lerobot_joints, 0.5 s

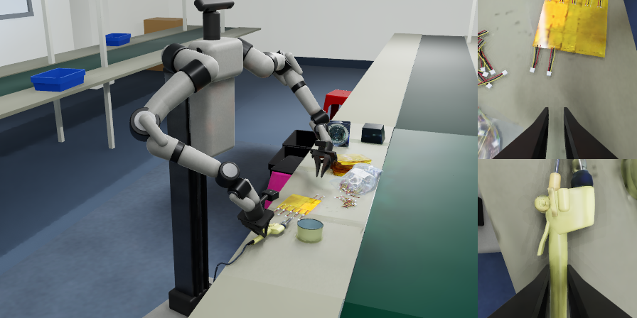R joints 7 64 -26 -118 -13 17 -52, 367 -191 23, 3 42 -91, 100 -7 0, 17. L joints 27 89 -6 -108 24 -21 -44, 327 286 61, 16 -69 -71, -97 -23 0, 15. Torso joints 708. Base. Camera 1158 -1452 818, -54 77 -34, 82 57 0
{"right_j1.pos": 7.2, "right_j2.pos": 64.0, "right_j3.pos": -25.6, "right_j4.pos": -117.7, "right_j5.pos": -12.6, "right_j6.pos": 16.6, "right_j7.pos": -51.8, "right_grip.pos": 19, "left_j1.pos": 27.4, "left_j2.pos": 88.7, "left_j3.pos": -6.1, "left_j4.pos": -108.2, "left_j5.pos": 23.6, "left_j6.pos": -20.7, "left_j7.pos": -43.7, "left_grip.pos": 16, "t1.pos": 707.8, "forward.pos": 0.0, "left.pos": 0.0, "turn_left.pos": 0.0}

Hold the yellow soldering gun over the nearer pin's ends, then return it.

{"right_j1.pos": 7.2, "right_j2.pos": 63.6, "right_j3.pos": -25.6, "right_j4.pos": -117.2, "right_j5.pos": -13.0, "right_j6.pos": 16.4, "right_j7.pos": -51.8, "right_grip.pos": 0, "left_j1.pos": 27.4, "left_j2.pos": 88.7, "left_j3.pos": -6.1, "left_j4.pos": -108.2, "left_j5.pos": 23.6, "left_j6.pos": -20.7, "left_j7.pos": -43.7, "left_grip.pos": 16, "t1.pos": 707.8, "forward.pos": 0.0, "left.pos": 0.0, "turn_left.pos": 0.0}
